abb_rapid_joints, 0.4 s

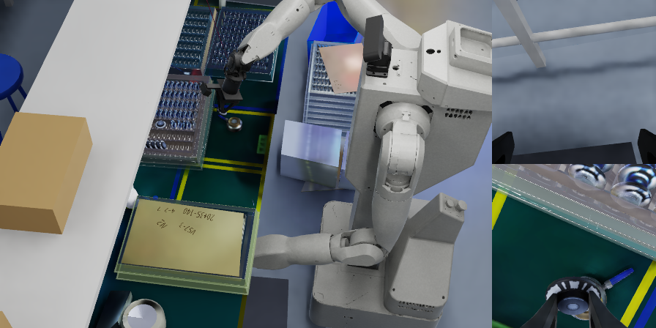R joints -94 -49 101 109 -139 -49 -53, 588 -108 131, 28 14 -95, 47 -88 1, 23. L joints -1 7 -2 -71 0 17 -1, 604 285 -317, 79 6 -61, -2 -99 -14, 89. Torso joints -461. Base. Camera 220 1497 1830, 11 -62 -77, -98 -17 0
T_ROB_R: MoveAbsJ [-93.7,-48.8,100.5,108.5,-138.9,-49.5,-53.0], vmax, fine, tool0;
T_ROB_R: g_MoveTo 22.5;
T_ROB_L: MoveAbsJ [-1.4,7.2,-2.0,-71.2,-0.1,17.4,-1.0], vmax, fine, tool0;
T_ROB_L: g_MoveTo 88.8;
Set_torso [-461.2];
Set_base [0.0,0.0,0.0];

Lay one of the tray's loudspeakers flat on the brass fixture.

T_ROB_R: MoveAbsJ [-96.0,-52.1,103.7,110.7,-138.2,-53.9,-49.9], vmax, fine, tool0;
T_ROB_R: g_MoveTo 16.8;
Set_base [-0.2,0.0,0.0];
